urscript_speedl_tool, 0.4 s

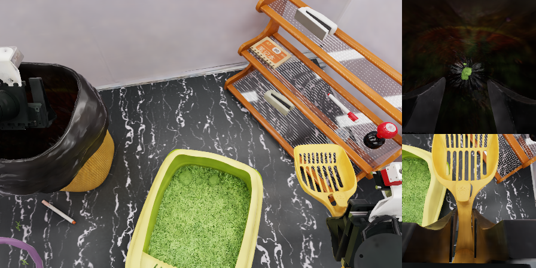R 230 445 64, -1 65 76, 100 0 1, 24. L -377 500 306, 0 72 69, 100 -1 1, 69. Camera 743, -1 89 45, 100 1 0

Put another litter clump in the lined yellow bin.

speedl(in_tool([0.000, 0.000, 0.000, 0.00, 0.00, 0.00]), a=5) # right
rq_move(255) # right
speedl(in_tool([0.133, 0.005, -0.158, -0.02, 0.42, 0.02]), a=5) # left
rq_move(53) # left
